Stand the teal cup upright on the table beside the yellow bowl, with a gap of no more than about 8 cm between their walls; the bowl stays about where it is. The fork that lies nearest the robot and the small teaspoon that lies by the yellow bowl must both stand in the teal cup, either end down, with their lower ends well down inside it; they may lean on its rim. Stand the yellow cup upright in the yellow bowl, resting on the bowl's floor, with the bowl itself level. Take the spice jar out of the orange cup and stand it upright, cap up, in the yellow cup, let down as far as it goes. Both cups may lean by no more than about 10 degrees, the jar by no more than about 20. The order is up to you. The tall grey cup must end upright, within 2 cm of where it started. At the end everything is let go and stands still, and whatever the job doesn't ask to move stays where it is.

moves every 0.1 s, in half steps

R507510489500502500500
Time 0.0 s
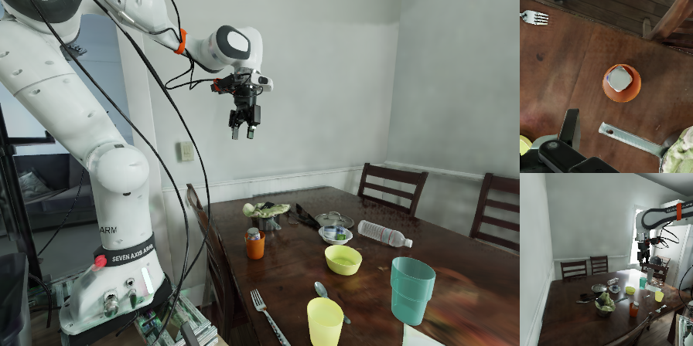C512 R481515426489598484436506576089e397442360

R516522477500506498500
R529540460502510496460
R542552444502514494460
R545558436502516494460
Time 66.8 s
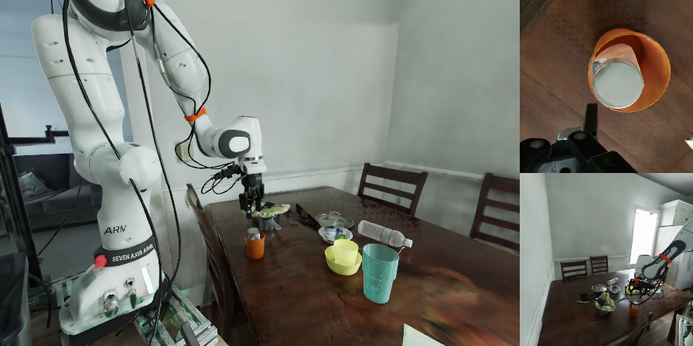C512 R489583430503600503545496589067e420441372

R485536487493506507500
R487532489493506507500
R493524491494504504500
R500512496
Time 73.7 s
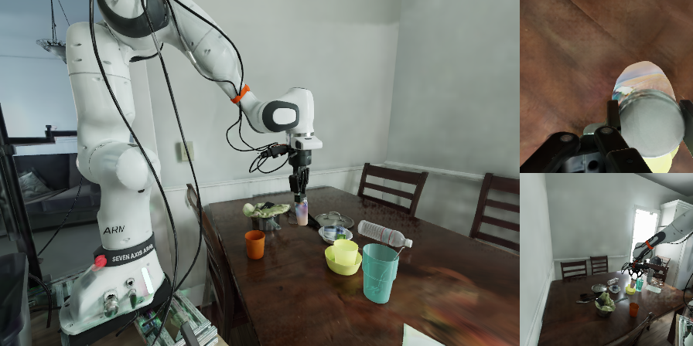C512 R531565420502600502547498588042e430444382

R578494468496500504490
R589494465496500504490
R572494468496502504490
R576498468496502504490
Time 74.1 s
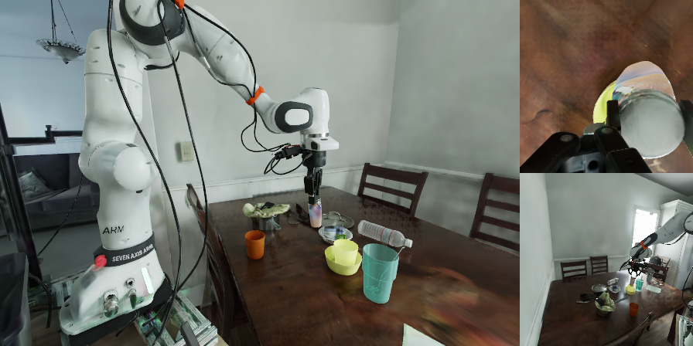C512 R542565417502600501546498589042e437447389

R578500468497502506490
R588500467497502506490
R572498470496502504490
R566502472
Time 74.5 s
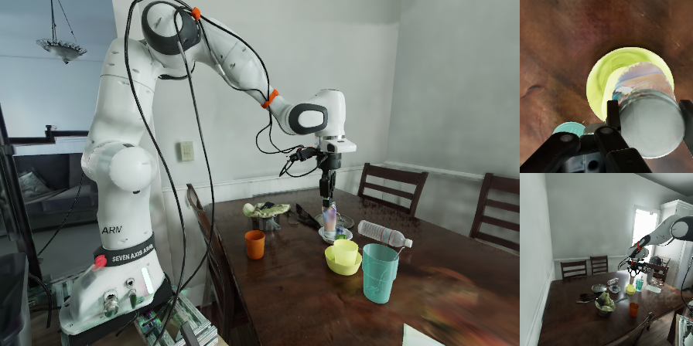C512 R553567414502600500546499589042e444451396

R556504477
R550504478
R546500478
R540498479
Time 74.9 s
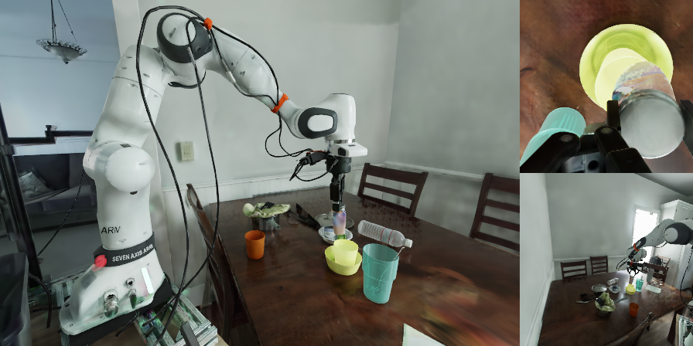C512 R560570413502600500546499589042e450456399

R529492482
R521492484
R517492485
R515494485
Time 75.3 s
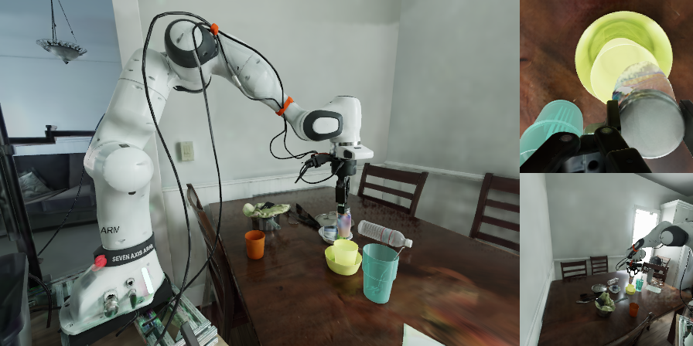C512 R563572412502600499546500589042e453458401

R515496483
R513496483
R511494483
R507488485
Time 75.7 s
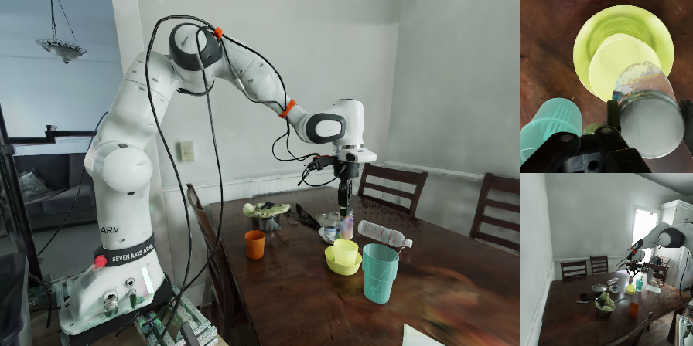C512 R565574412502600499546500589042e455460402

R505484486
R503480488
R501480486
R499480486
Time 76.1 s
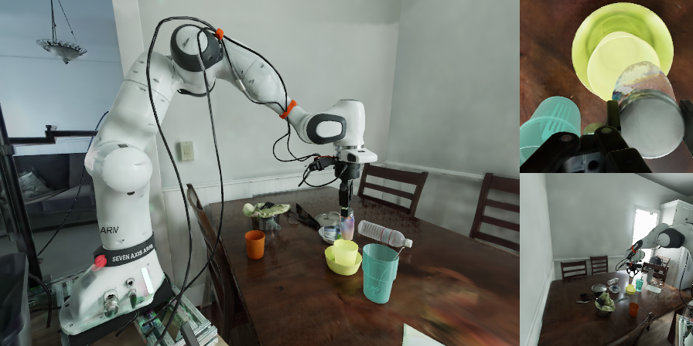C512 R566574412502600499546500589042e455460402

R499480486502502506490
R499482488
R499486492
R496490496
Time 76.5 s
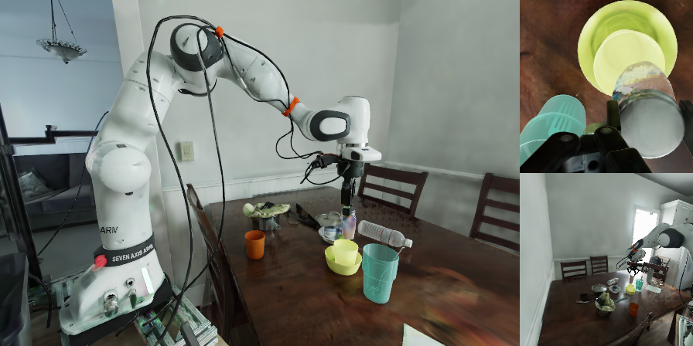C512 R566572410500600500547500588042e456460401

R494494502
R492498503
R494498502
R496498498
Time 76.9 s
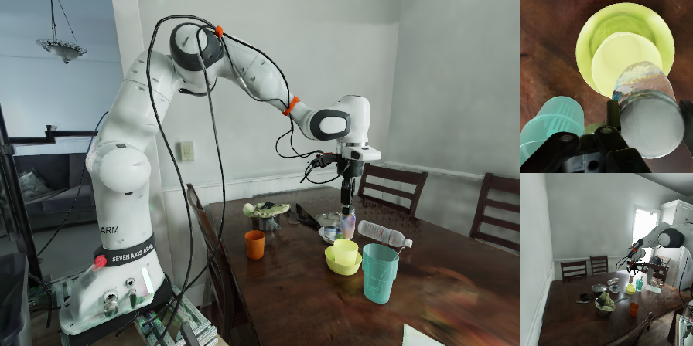C512 R566572411499600500547500588042e456460401

R496500496
R496500496
R496500496
R496502496
R496502496
R498500496
hold
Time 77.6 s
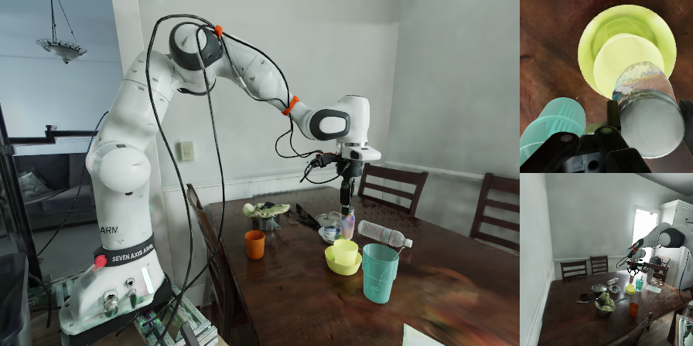C512 R565572410499600500547500588042e455460400

hold
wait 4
R506518498
R509534493
R514560495
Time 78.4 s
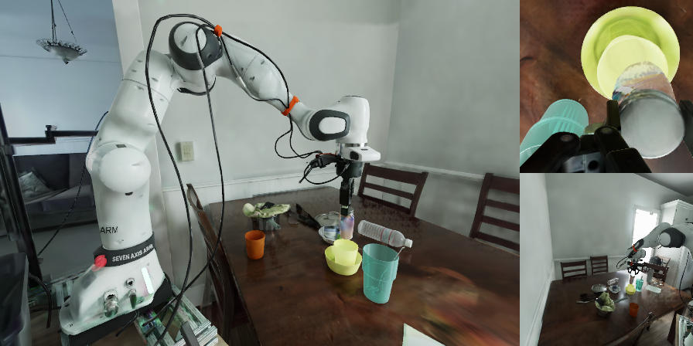C512 R565573410498600500547501588042e456460400

R520582496
R522600500
R522608502
R524606504
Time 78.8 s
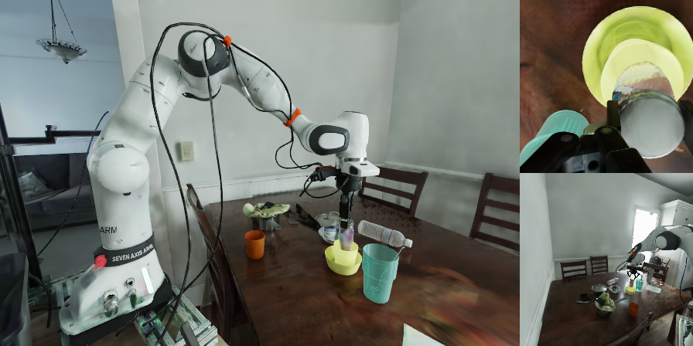C512 R565585409498600499547502588042e460464402

R524600504
R524580504
R524564504
R524548504
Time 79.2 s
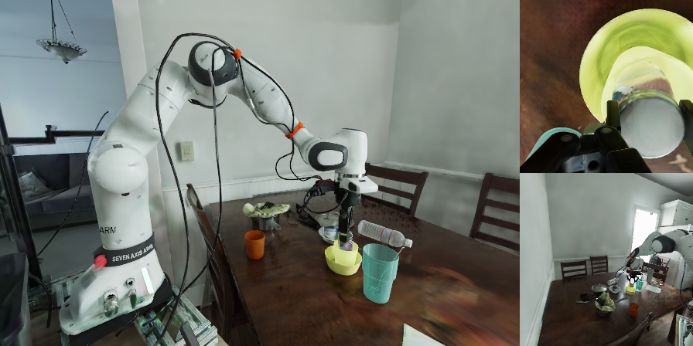C512 R565596409498600498547503588042e463469405

R525540506
R525530506
R525522506
R525518506504498496525
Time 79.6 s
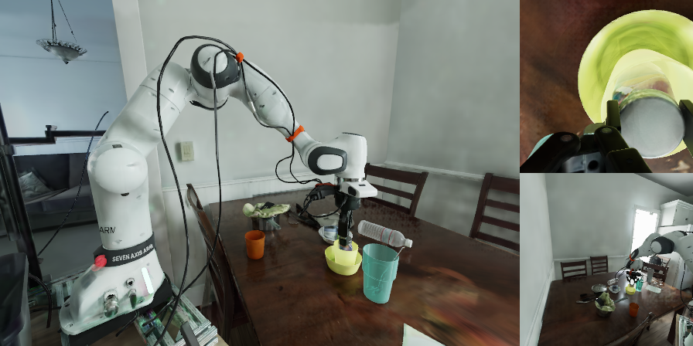C512 R565598409498600499547502588042e465471405

R525516506504498496525
R520514502502498496525
R514512501500500498516
R506510500500500500506
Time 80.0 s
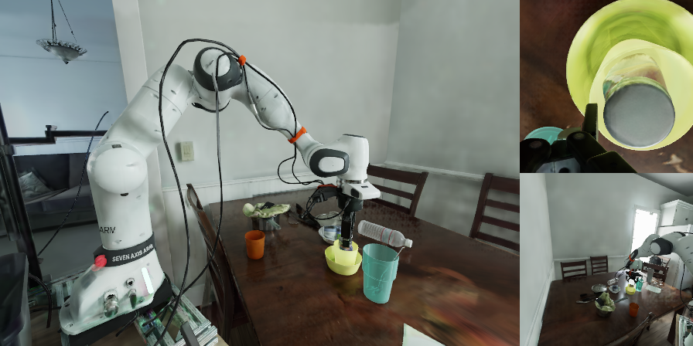C512 R568600409500600500547500588067e466472405

R502506502
hold
hold
R496498500
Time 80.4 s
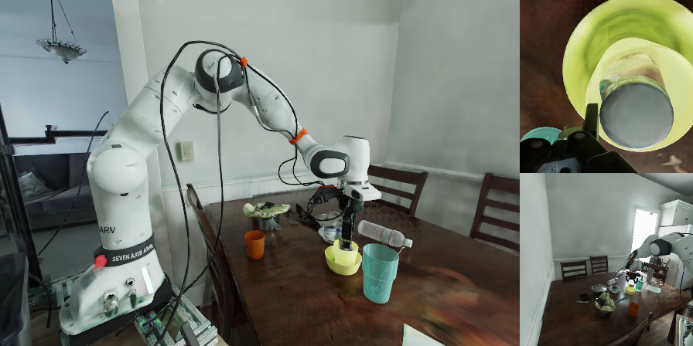C512 R568600410500600500547500588067e466473406

R496498498
R496498498
R496498498
R496482500
R496466500
R496426500500500500523
R494392498500500502523
R488366495498500502519
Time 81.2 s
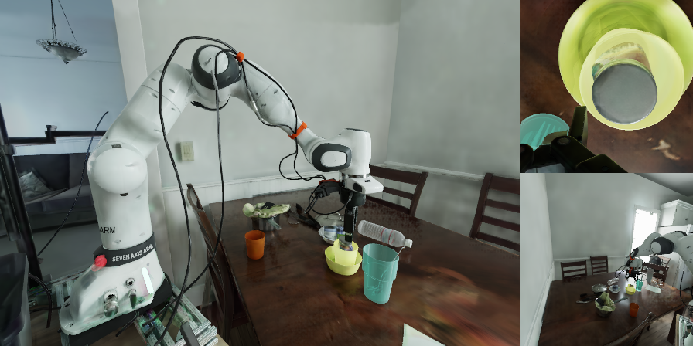C512 R570593410501600501546498589085e464470404

R482352495496502504509
R478376496496502504500
R476404498496504504500
R478446496494504504500
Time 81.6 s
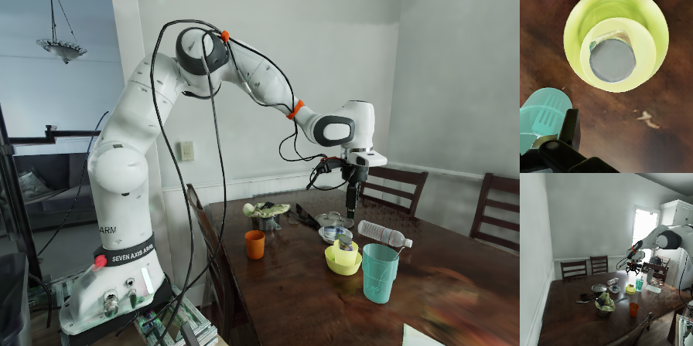C512 R570575410502600503545497589089e459463400

R479476492492504505500
R481492492492504505500
R481498492492504505500
R483498491492504505500
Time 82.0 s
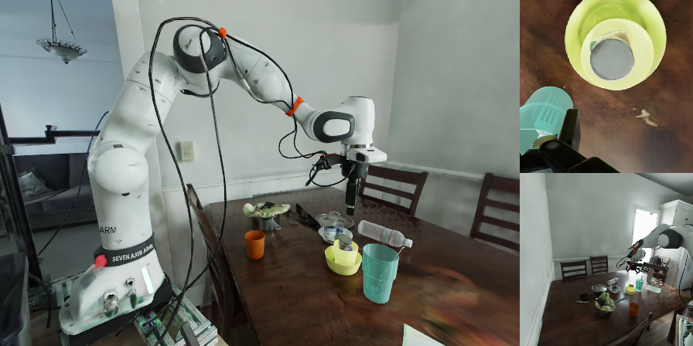C512 R570573410501600503545497589089e458462400

R483498491492504505500
R486498495494504502500
R490498497
R492498499
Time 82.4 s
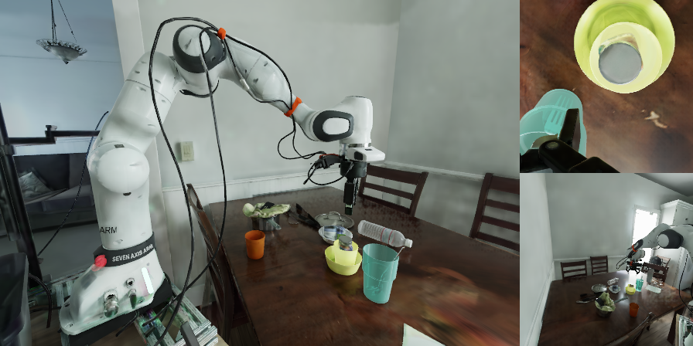C512 R568573410500600500547500588089e457462400

R494498497
R496498498
R498496498
R498496500
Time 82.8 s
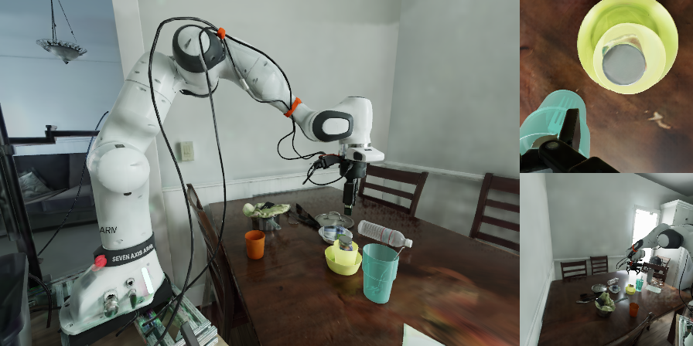C512 R568573409500600499547501588089e457461400

hold
hold
hold
hold
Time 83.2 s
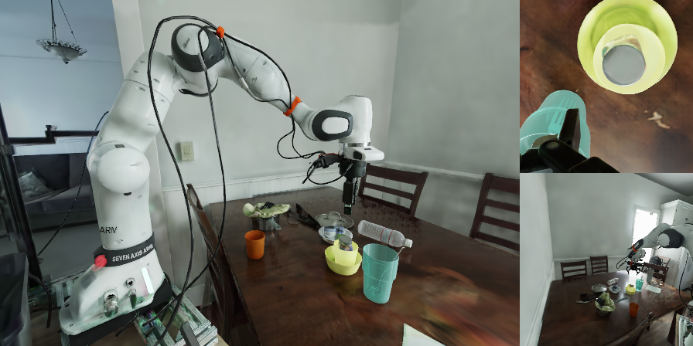C512 R568572409500600500547500588089e457461400

hold
hold
hold
hold
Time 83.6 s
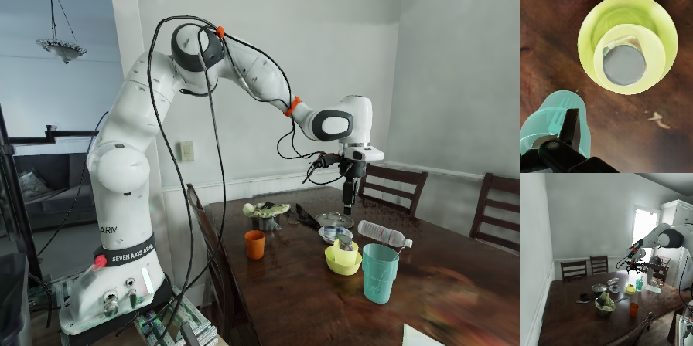C512 R568572409500600500547500588089e457461400

hold
hold
hold
hold
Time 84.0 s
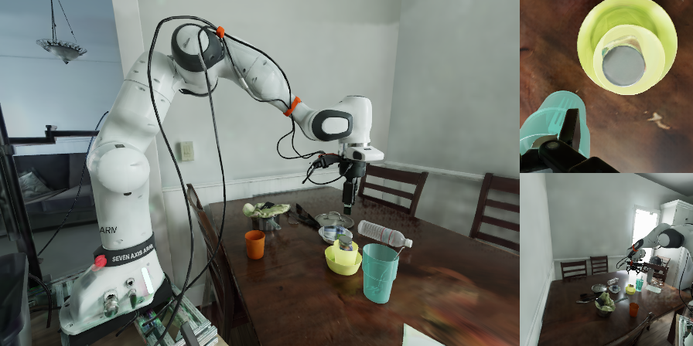C512 R568572409500600500547500588089e457461400

hold
hold
hold
hold
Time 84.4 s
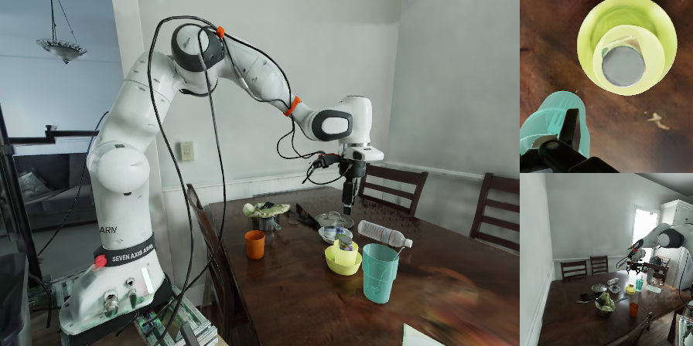C512 R568572410500600500547500588089e457461400

done
